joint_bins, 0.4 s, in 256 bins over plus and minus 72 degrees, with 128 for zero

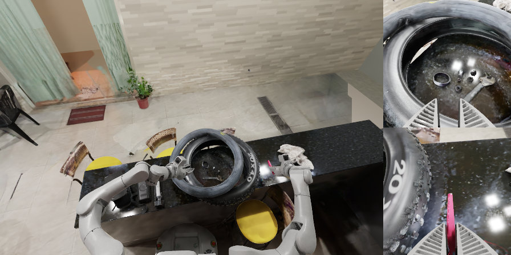R joints -52 -70 3 -80 28 -67 45, 576 -603 127, 57 5 -82, 10 -99 1, 11. L joints 7 48 58 -122 -106 58 36, 549 -49 200, 49 -53 -70, -74 -68 -1, 26. Camera -57 -53 1269, 67 -1 -75, -2 -100 -1

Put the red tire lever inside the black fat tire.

138 143 135 113 136 109 101 0 128 128 128 128 128 128 128 58
